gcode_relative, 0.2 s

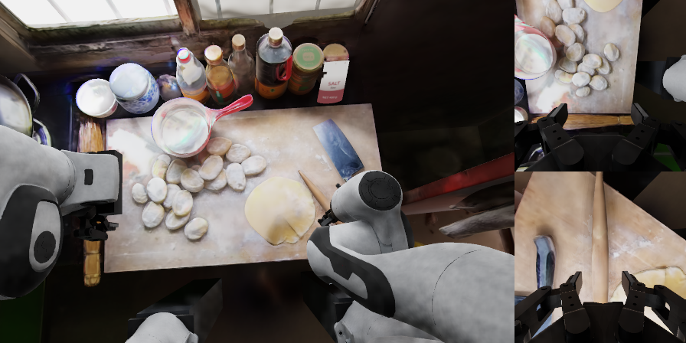R 294 -207 66, -2 -1 -100, -54 84 0, 54. L 327 272 320, -1 -2 -100, -100 -2 1, 85. Camera 232 5 908, 22 -1 -98, -7 -100 0

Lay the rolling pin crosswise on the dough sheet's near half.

T1 G91 G1 X-0.1 Y-0.5 Z-4.7
